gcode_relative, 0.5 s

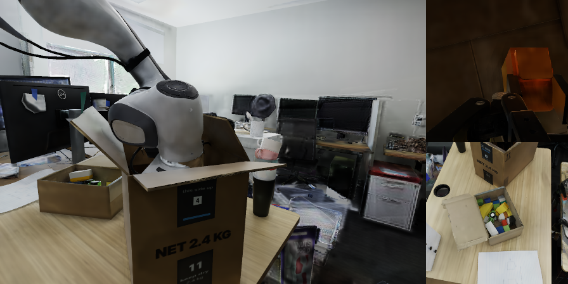R 518 -250 75, 31 20 -93, 73 -68 9, 29. Camera 136 -593 382, 80 57 -20, 59 -81 5

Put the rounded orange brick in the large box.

G91 G1 X0.9 Y-0.7 Z-1.1 A0.0 B0.0 C0.0 S40.9
